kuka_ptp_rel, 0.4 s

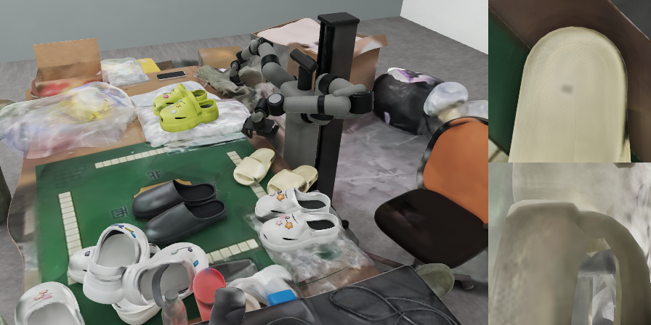R joints -43 100 -87 -50 44 -36 -73, 58 -632 -93, -7 34 -94, 71 -65 -28, 67. L joints -105 85 -87 -132 28 -9 -84, 222 119 108, -25 -26 -93, -72 69 0, 89. Camera 798 1497 1013, -28 -78 -56, -94 34 0

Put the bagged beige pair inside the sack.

R: PTP_REL {A1 9.92, A2 -8.11, A3 2.29, A4 8.44, A5 -1.18, A6 -10.85, A7 5.83}
R: GRIP(27.0)
